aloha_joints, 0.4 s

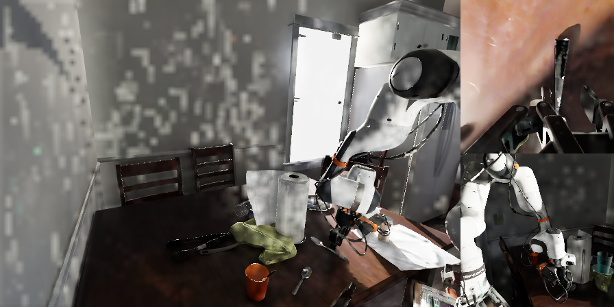R joints -47 23 8 -146 40 177 -63, 339 -320 42, 17 -4 -99, 27 96 0, 38. Camera 200 573 604, 59 -77 -23, -79 -61 1
[-0.826, 0.396, 0.148, -2.540, 0.697, 3.088, -1.099, 0.43]

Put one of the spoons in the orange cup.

[-0.884, 0.491, 0.204, -2.494, 0.716, 3.141, -1.141, 0.43]
